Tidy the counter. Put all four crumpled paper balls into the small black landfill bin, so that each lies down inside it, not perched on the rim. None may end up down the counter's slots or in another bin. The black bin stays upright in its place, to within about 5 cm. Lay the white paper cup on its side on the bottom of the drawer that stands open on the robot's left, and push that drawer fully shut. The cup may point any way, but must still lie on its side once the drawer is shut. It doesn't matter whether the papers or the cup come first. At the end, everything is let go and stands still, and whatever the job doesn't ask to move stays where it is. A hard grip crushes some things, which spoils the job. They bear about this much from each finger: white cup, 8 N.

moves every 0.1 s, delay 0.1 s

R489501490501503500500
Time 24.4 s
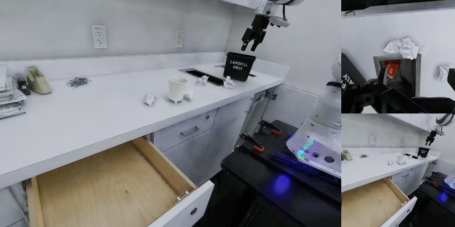C529 R605524485490599511418498443088e654429370

R477503481501506500500
R460504466502511500500
R448505455503514500500
R440505446505516500500
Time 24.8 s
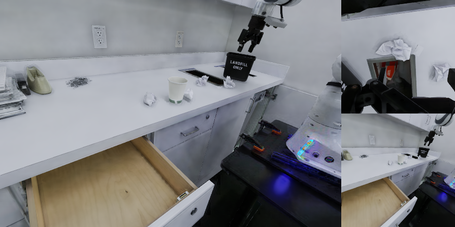C529 R597526480491599511414498448088e653429368

R438505441505517500500
R439505440506518500500
R441505441506519500500
R442505443506520500500
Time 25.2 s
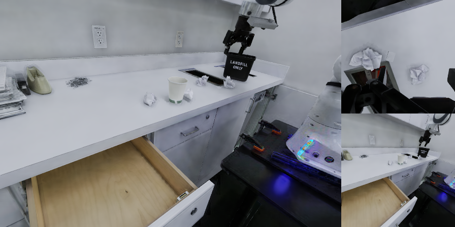C529 R576528462493599515407499463088e652430362

R441505445505520500500
R440506446505520500500
R438507447505520500500
R435507448504519500500
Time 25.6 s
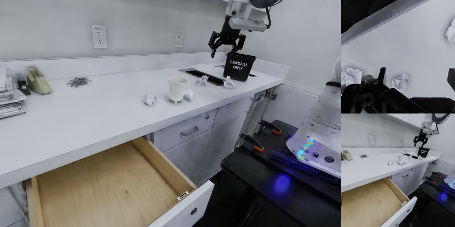C529 R560530445496598520402501479088e650430358

R432508450504519500500
R431508451503519499500
R430509451502520498500
R430508451502520498500
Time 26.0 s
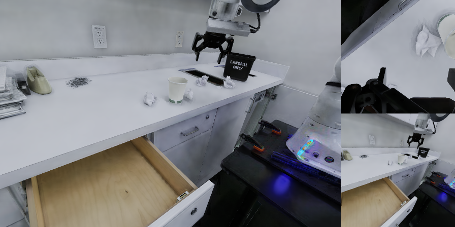C529 R539532424499596527400499499088e642430360

R428508451501520498500
R427511453502521498500
R426513454503521498500
R436526468511519495500
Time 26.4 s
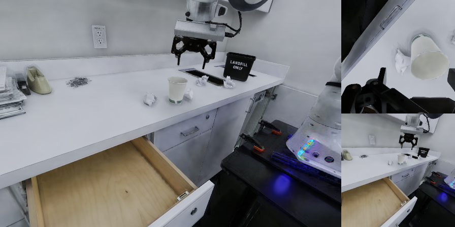C529 R520534407504595532402498518088e628430370

R447539480518516493500
R465551499525512490500
R479557511528509489500
R488551518526506489500
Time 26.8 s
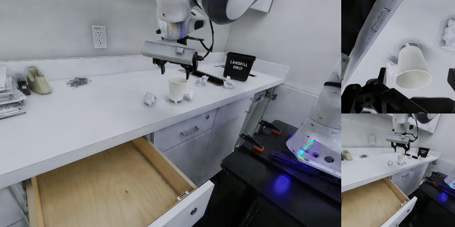C529 R508543400515586550405499530088e607438385

R493541520524504491500
R493522515516503494500
R493507510509503497500
R493496506505502499500
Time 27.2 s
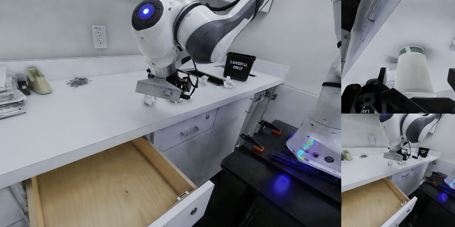C529 R508558404523572566405501532088e591448389

R494491506503502500500
R495491505503501500500
R497494504503501499500
R497496503
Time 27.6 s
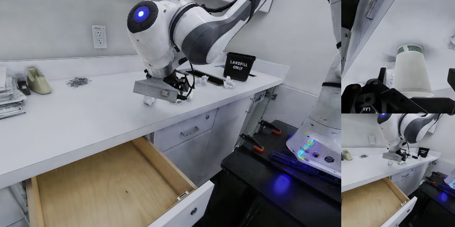C529 R506557405524571567406500534088e590450389

R498499501
R498501500
R499502500
hold
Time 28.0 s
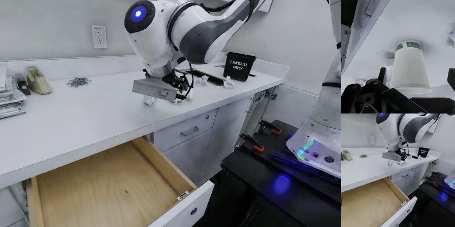C529 R506556405525569568406500534088e589450388

hold
hold
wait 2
R506506512
R511512525
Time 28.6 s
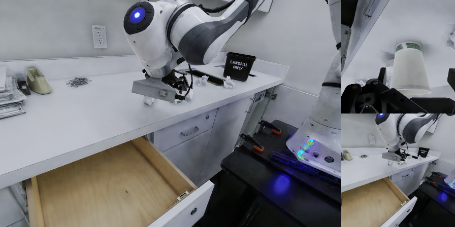C529 R506556406525569568406500534088e589451388

R514517533
R516521535
R516521533498498502500
R515519530498498502500
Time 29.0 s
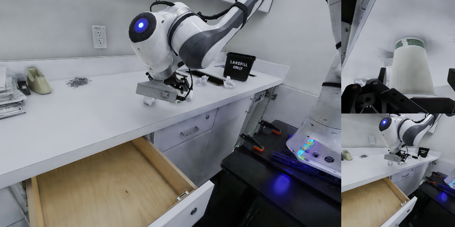C529 R509560415527568569407501536088e589451391

R514516526498497502500
R514514524498498502500
R511508516498498502500
R508504508498498502500
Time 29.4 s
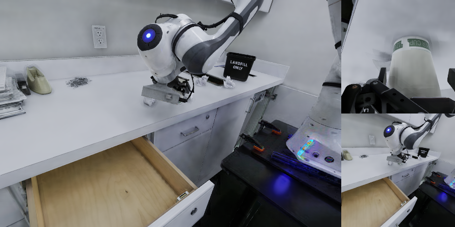C529 R511566423527568568407501536088e590451394

R506500502498498502500
R505499499499497502500
R505499499499497502500
R505498499499497502500
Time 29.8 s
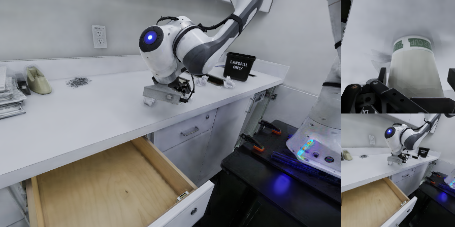C529 R512567425526568568407501536088e590451394

R505497500
R504497502
R503498502
hold
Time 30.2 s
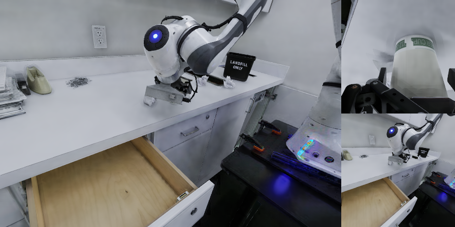C529 R513566425524569568406500534088e592449394

hold
R499502499
R498502499
R498501499
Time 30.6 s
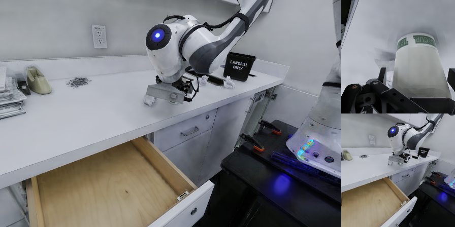C529 R514566425524569568406499533088e593448394

R498501499
R498501499
R498501499
R498501499
R498501499
R498501500
R498501500
R498501500
R499502500499501499488
R499502500499501499488
R500502500500501499490
hold
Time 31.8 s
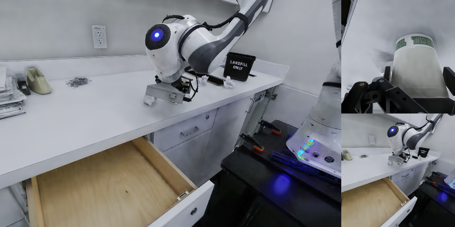C529 R513566425523569568406499533076e593449394

hold
R502498500
R502498500
R501498500
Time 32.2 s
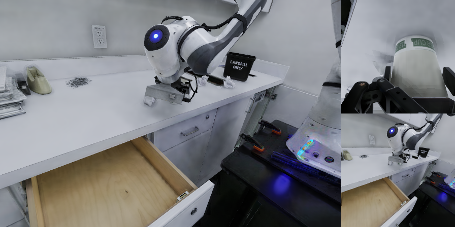C529 R513567425524569568406500534076e592449394

hold
hold
R501471499
R501443500499500500500
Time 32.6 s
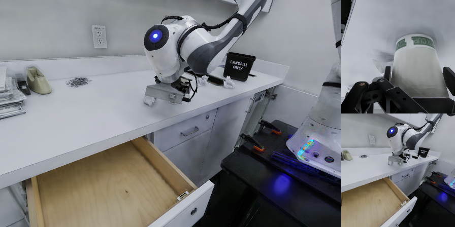C529 R513566425525569568406500534076e593448394

R499423489498495500500
R499412479497490501500
R497433455498481501500
R497459437499473500500
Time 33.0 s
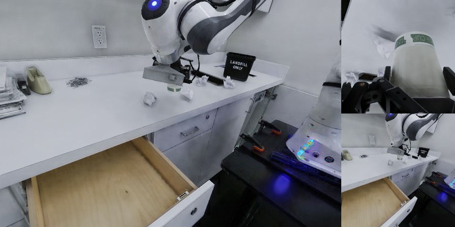C529 R509547421520570568404500528076e599443389

R496485424500468500500
R495500419500466500500
R492504422501465500500
R488503426501464501500
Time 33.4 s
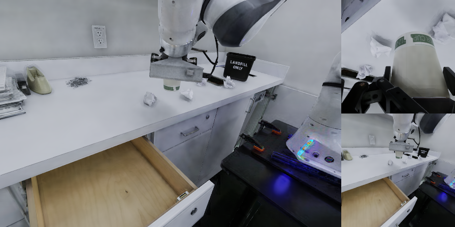C529 R505541396500572570400501498076e607437380

R486502428501463501500
R485502428501463501500
R485504428501464501500
R485505426501464501500
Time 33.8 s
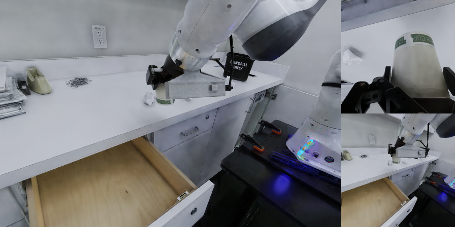C529 R499542371475572565407501463076e609435375

R485508425501464501500
R485510424500463501500
R484519424500464500500
R484527424499464499500
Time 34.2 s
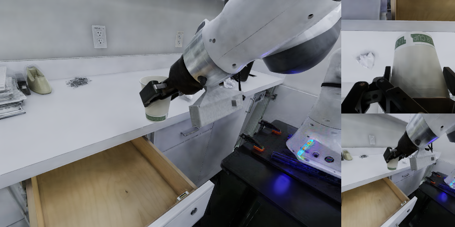C529 R495543350454571554424500436076e610435372

R486541434499470498500
R488552444498475497500
R490563460498482497500
R491570472497487497500
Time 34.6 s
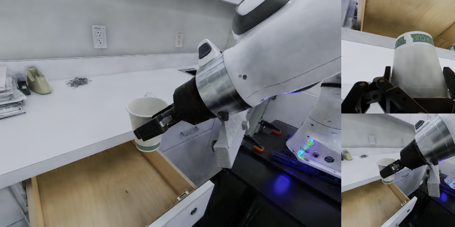C529 R491552328439570537450501414076e601440372

R494575483496493498500
R496576489496496498500
R497567491496498499500
R498556493497499499500
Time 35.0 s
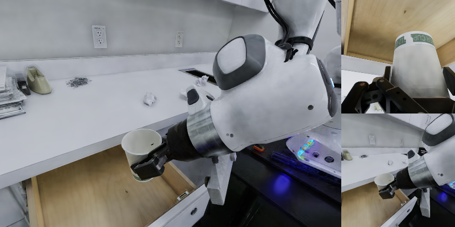C529 R490572324438572532456502410076e589449372

R498536494
R498519495
R499507496
R500501497
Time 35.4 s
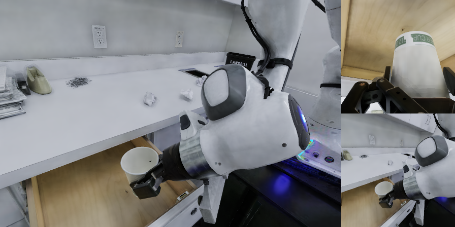C529 R489583323440574530456501410076e582456372

R501501498
R502501499
R502501500
R502500500
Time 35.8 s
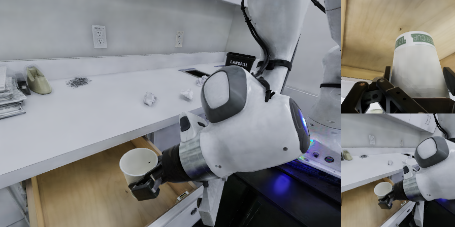C529 R489583322439573530456501410076e581456372

R502500501
R502500501
R502499500
R503499500
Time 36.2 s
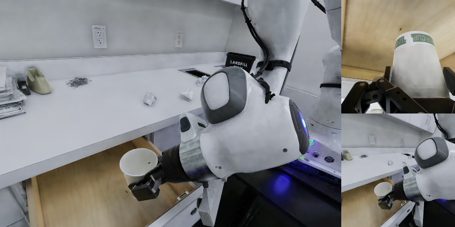C529 R489584322438573530457500410076e581457371

R502499500
R502498501
R501498501
R501498502
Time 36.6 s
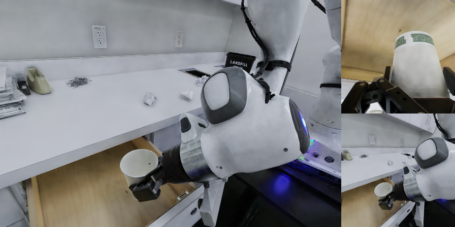C529 R489584322438573529457500410076e581456371

R501498501
hold
hold
hold
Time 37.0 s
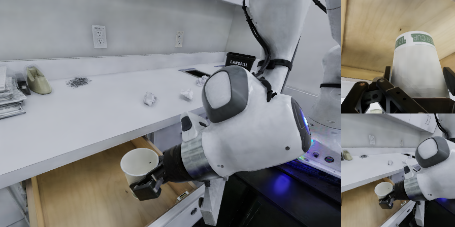C529 R490583322438573530457500410076e582456371

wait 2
R498514501498500497500
R497528502497500495500
R495541502496500492500
R493552501495500491500
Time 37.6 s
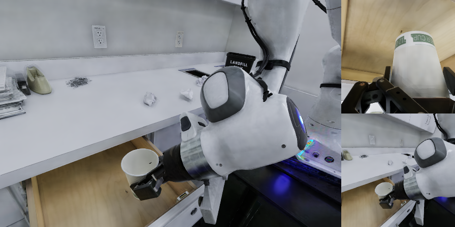C529 R490586323439574529457500410076e581457372

R489552498495499489500
R487549496495499488500
R485537496493499485500
R484527497491499481500
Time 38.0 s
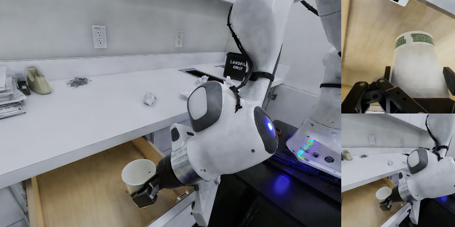C529 R489597324446580525457499410076e576463374

R483517499489499478500
R483511499488499476500
R484510498487499475500
R485511496486499474500
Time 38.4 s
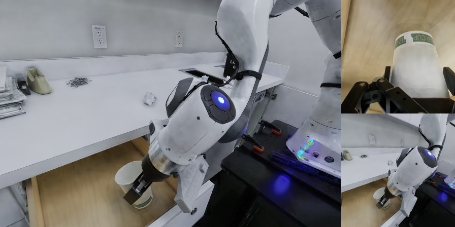C529 R486600327463591518456501410076e573468380

R486513495485499473500
R487515496485499471500
R487517495484499470500
R488517494484499470500
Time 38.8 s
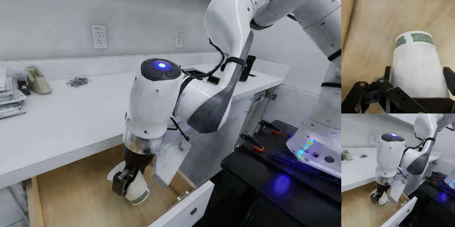C529 R482600329486599507456501410076e570475387

R489518493484499472500
R491517492485499474500
R495516490488499481512
R498514489491499487512
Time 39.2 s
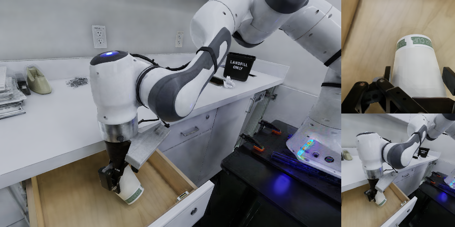C529 R478601330509600497456501410077e566487390

R502512488494499491510
R505508488496498493500
R505505490496498493500
R505504491497499494500
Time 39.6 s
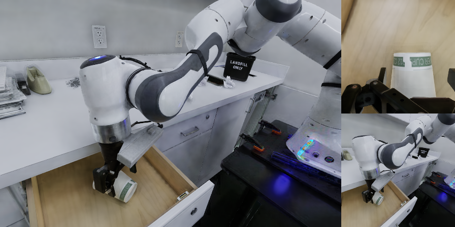C529 R477604329514599493456500410088e565492389

R503504495497499495500
R500503498498500497500
R499502501
hold
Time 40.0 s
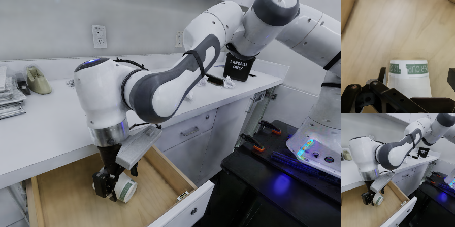C529 R478605327518598491457499410088e564495388

hold
R500498500
R501498500
hold
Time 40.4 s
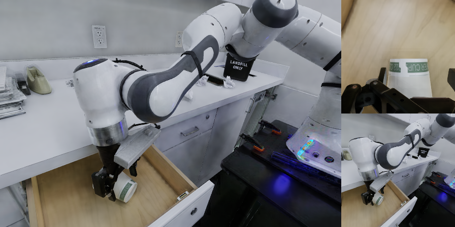C529 R478605327519598490457499410088e564496388

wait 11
R500499502
R500499502
hold
hold
hold
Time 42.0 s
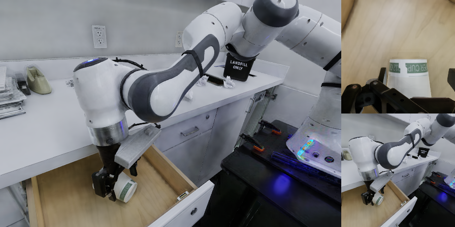C529 R478604327519598490457499410088e564495387

hold
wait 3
R499485499502501504500
R499470500503502507500
R503446498507504513500
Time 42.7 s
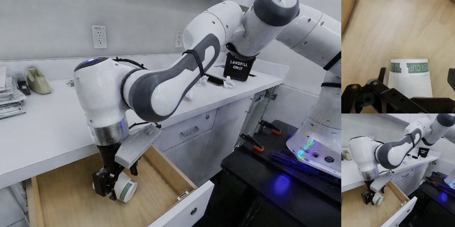C529 R478603327518598491456500410088e564493388

R508428497510506517500
R532432488513507519460
R554444479514508520460
R574466471514507518460
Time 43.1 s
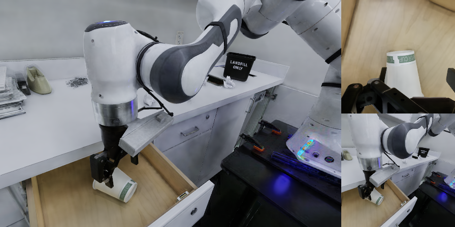C529 R480586323503600497449499414081e570476388

R585481467513507517460
R587489466513506516460
R583490464512506516460
R577496464513507518460
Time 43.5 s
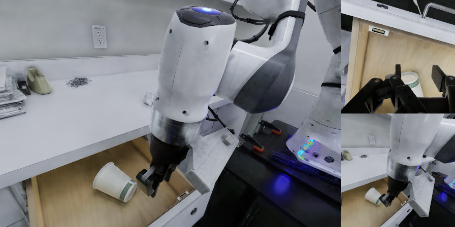C529 R505580312490599510441502419044e582456380

R571502463514508520460
R548528473515508522469
R526551482516508522478
R505566492515508520487
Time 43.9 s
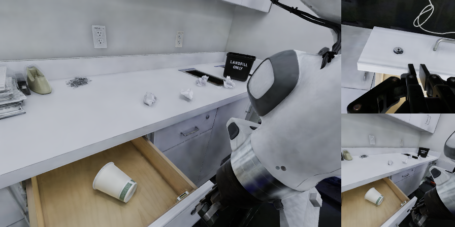C529 R527585305474593527432502427008e590449365

R492575494513507516500
R481565498510505511500
R474553500507503508500
R468534505504500506500
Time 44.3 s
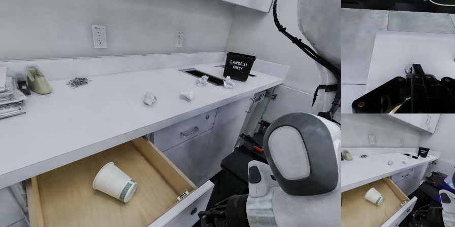C529 R529601309463582544425501434000e584457353

R466520508503498504500
R463511515503497504500
R458508524504497505500
R453507531505496505500
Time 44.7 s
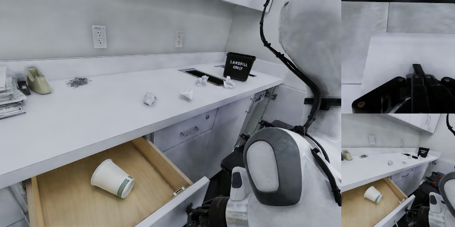C529 R522606315461579548423501436000e580462352

R450508535505496505500
R449508537505496505500
R449509537505495505500
R449509536505495504500
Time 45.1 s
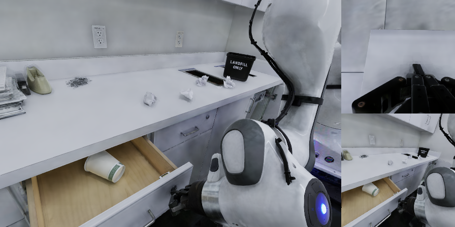C529 R511606329457574552423500437000e579463354

R450510535505495504500
R450510535505495504500
R450511535505495503500
R450511535505495503500
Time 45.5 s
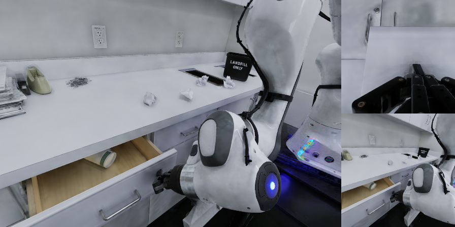C529 R500606343453568556422499437000e577465358

R450512535506495503500
R452512532506494502500
R454513529505494502500
R461513520504494501500
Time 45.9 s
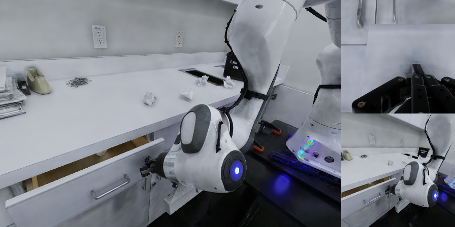C529 R489605356451563560422498437000e574468361

R467513513502494500500
R471513507502494499500
R474514504501494498500
R474514504501494498500
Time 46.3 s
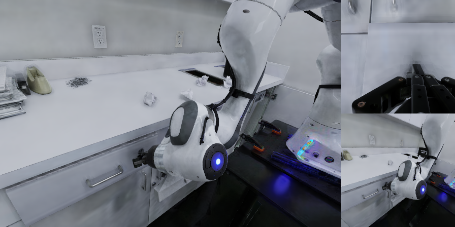C529 R483605363450561561422498437000e573470363

R474514504500494498500
R473514505500493498500
R472514506500493498500
R476514501501493498500
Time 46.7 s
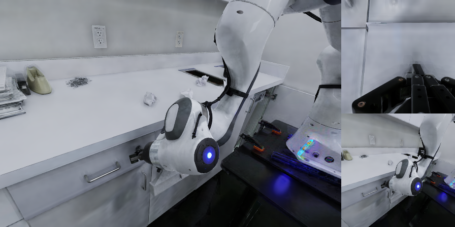C529 R479605368450561561422498438000e572471364

R480514497501494498500
R483514493501494498500
R483513493501494498500
R483513493501494498500
R483513493501494499500
